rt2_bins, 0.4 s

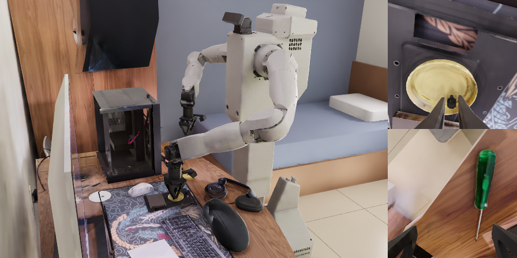R 294 -241 122, 0 0 -100, 65 76 0, 79. L 543 280 32, 1 0 -100, -20 98 0, 15. Camera 976 1695 883, -33 -88 -34, -94 35 0

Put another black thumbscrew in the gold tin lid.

0 128 128 128 128 128 128 27 121 100 149 128 120 108 215
